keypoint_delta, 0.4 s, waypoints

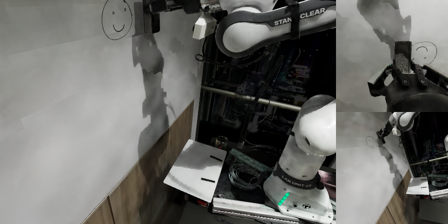R -49 47 672, -86 22 46, -48 -1 -88, 51. Camera 717, 0 54 84, 100 0 0

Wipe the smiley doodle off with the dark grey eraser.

R498500501481498466519499535
